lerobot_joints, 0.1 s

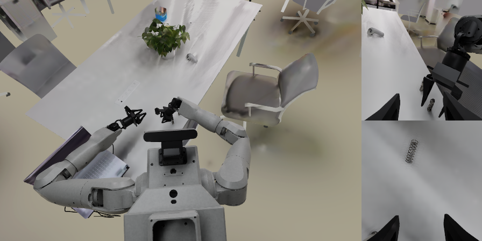R joints -51 -26 70 80 -10 -29 59, 579 85 125, -9 57 -81, 99 15 0, 46. L joints 25 70 -52 -108 73 -8 20, 562 202 269, 59 -80 -11, -77 -60 20, 46. Camera -122 -24 1362, 48 -2 -88, -7 -100 -2
{"right_j1.pos": -50.5, "right_j2.pos": -25.6, "right_j3.pos": 69.5, "right_j4.pos": 80.0, "right_j5.pos": -10.2, "right_j6.pos": -28.8, "right_j7.pos": 59.4, "right_grip.pos": 52, "left_j1.pos": 24.9, "left_j2.pos": 70.2, "left_j3.pos": -52.3, "left_j4.pos": -107.6, "left_j5.pos": 72.7, "left_j6.pos": -7.6, "left_j7.pos": 19.9, "left_grip.pos": 51}

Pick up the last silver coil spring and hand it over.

{"right_j1.pos": -49.6, "right_j2.pos": -22.9, "right_j3.pos": 70.2, "right_j4.pos": 81.4, "right_j5.pos": -9.3, "right_j6.pos": -36.4, "right_j7.pos": 55.6, "right_grip.pos": 52, "left_j1.pos": 25.5, "left_j2.pos": 69.8, "left_j3.pos": -52.2, "left_j4.pos": -107.2, "left_j5.pos": 72.7, "left_j6.pos": -6.8, "left_j7.pos": 21.1, "left_grip.pos": 52}
